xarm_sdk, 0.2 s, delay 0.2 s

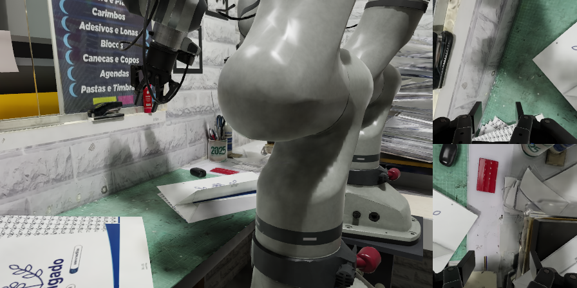R 366 -480 280, 0 -27 -96, 6 -96 27, 71. L 525 -70 293, 40 3 -91, -87 -30 -39, 48. Camera -121 631 372, 50 -84 -20, -86 -51 0
right.set_servo_cartesian([366.5, -479.6, 280.4, 164.4, 0.9, 3.4])
right.set_gripper_position(680)
left.set_servo_cartesian([524.9, -69.8, 293.1, -156.7, -5.6, -73.6])
left.set_gripper_position(459)

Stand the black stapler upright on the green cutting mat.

right.set_servo_cartesian([360.8, -440.8, 272.9, 165.5, 0.5, 12.3])
right.set_gripper_position(684)
left.set_servo_cartesian([575.4, -66.5, 307.3, -153.4, -3.8, -80.0])
left.set_gripper_position(465)
